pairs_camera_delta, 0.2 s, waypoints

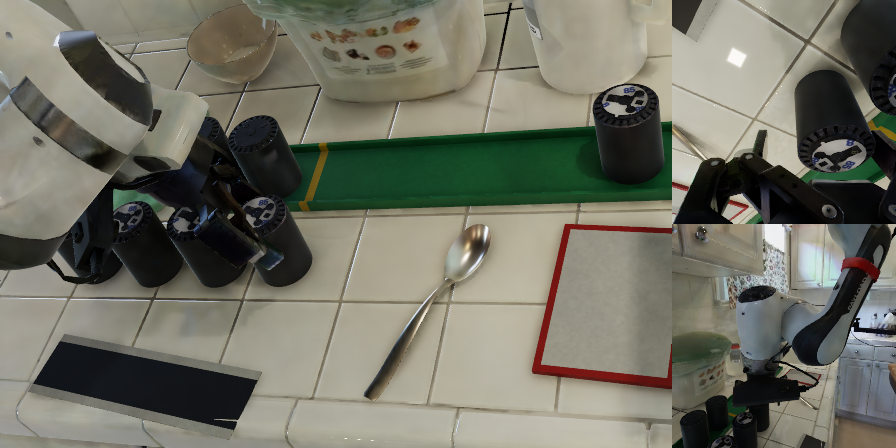R -69 8 941, 61 47 64, -26 -64 72, 88. Camera 708, -31 -65 -70

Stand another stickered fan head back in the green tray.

position x=-3 y=-1 z=+15 rotation rx=+0.6 ry=-0.3 rz=+0.5 grip=-1
